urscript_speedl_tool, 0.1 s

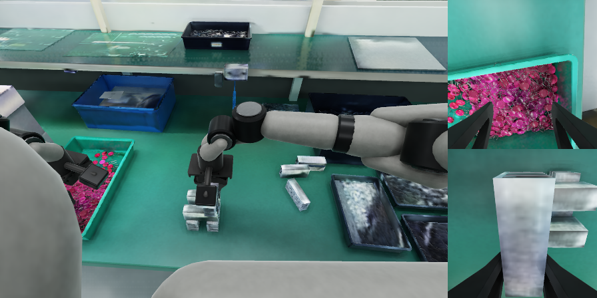R -30 486 336, 1 100 -1, -100 1 7, 33. L -363 467 310, -1 100 -1, -26 -1 -97, 56. Base. Camera 614, 0 72 70, 100 0 0

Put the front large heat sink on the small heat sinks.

speedl(in_tool([-0.025, -0.002, 0.024, 0.00, -0.05, 0.03]), a=5) # right
rq_move(202) # right
speedl(in_tool([0.000, 0.000, 0.000, 0.00, 0.00, 0.00]), a=5) # left
rq_move(95) # left
set_base([0.000, 0.000, 0.00])
